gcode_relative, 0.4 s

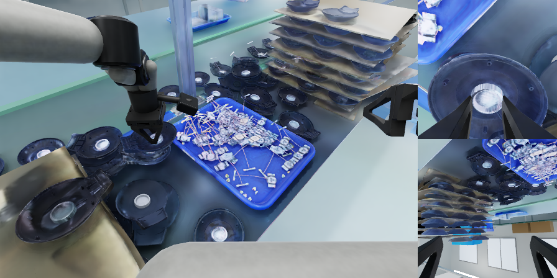R 324 -243 262, 77 4 -63, -3 100 4, 89. L 421 189 114, -1 0 -100, -100 -3 1, 29. Base. Camera 64 60 466, 70 -1 -72, 0 -100 0

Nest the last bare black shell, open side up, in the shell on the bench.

T2 G91 G1 X-39.5 Y-27.7 Z-2.1 A-0.3 B0.1 C-6.1 S18.1
